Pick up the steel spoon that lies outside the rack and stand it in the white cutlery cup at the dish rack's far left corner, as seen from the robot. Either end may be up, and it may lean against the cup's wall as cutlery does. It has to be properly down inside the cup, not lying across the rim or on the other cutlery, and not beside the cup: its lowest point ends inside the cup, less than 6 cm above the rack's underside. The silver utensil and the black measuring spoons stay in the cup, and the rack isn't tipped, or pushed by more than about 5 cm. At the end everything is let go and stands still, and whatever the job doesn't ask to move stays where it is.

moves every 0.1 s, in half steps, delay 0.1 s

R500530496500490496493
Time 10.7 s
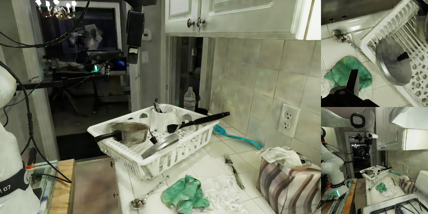C520 R484516369484596524491474596090e377455338

R501560490498482494493
R501552492498488494494
R502546494498486494491
R501548492499480492491
R501578488499478492493
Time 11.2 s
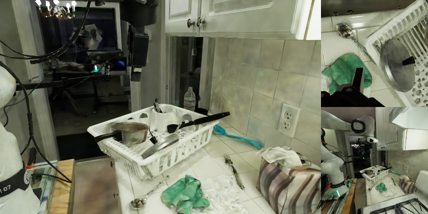C520 R484529368485597520475476594073e376455338

R503552492500488494500
R501542492501488492493
R501550490499480492493
R501578488499478490493
R502554494498486494500
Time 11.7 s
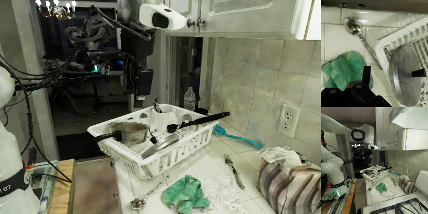C520 R485545365488598518458479588066e376455336

R505546492498486494495
R503554492498480494495
R503578488499478492495
R503554492500486494500
R505544492501486492500
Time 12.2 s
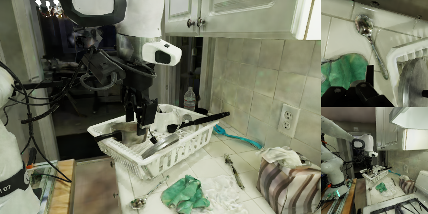C520 R485560363491598515444482581061e379454336

R503554490499480492500
R501578490499478492500
R502554494498486494500
R507546492500486494494
R505548492499482492494
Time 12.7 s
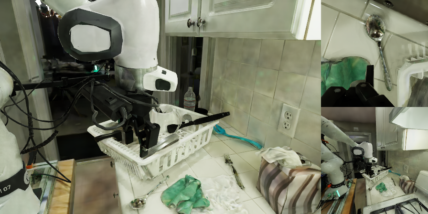C520 R485572361495599513431487571060e384453336

R503560492498484494495
R502548494498488494500
R502522496500492496500
R502520496500494496500
R500522498500492498500
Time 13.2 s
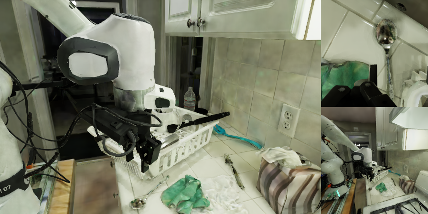C520 R486583360498599512423490564055e390452336

R502524496500492498500
R502518496
R502514498500496498500
R500516500500494498500
R502516498
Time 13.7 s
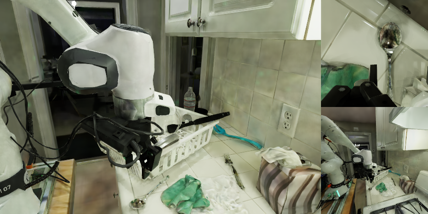C520 R486587359498599512420491559055e394451337

R502516498500496498500
R502508500
R500504502
hold
hold
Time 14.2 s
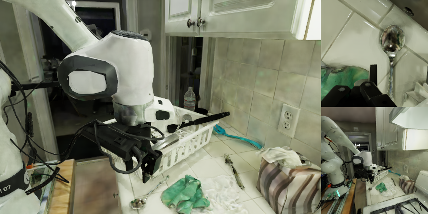C520 R486589358499599512419492558055e399451338

R500522504
R498546506
R497572508
R499572508
R502544506
R502536504
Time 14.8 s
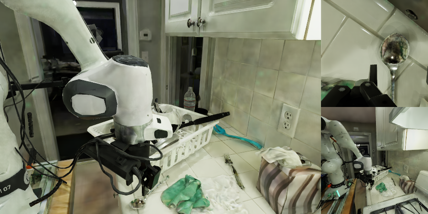C520 R485603360499599512419492558055e412451344

R502534504
R500542502
R502524500
R502514502
R500514500
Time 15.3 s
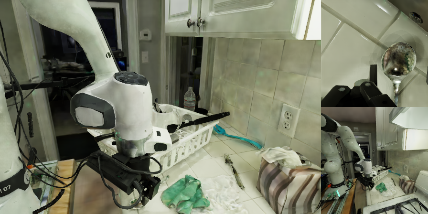C520 R485610361499599512419492558055e422452351

R498522502
R502520502
R502514502
R502512500
R500516500
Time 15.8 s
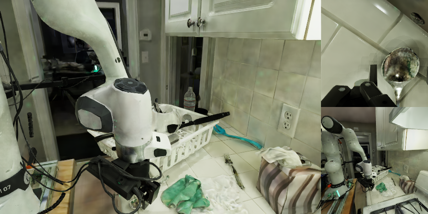C520 R485614361499599512419492558055e426453355

R500512500
R500506500
R502502500
R502502500500498500460
R500502500500498500460
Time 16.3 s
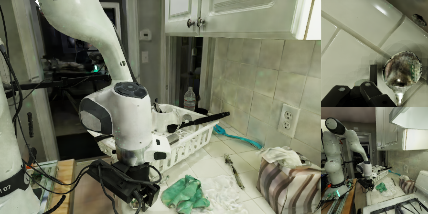C520 R485616361499599512419492557053e428454358

R500502498500500500460
R500502500500500500460
R500502500500500500462
R500502500500500500462
R500502500500500500462
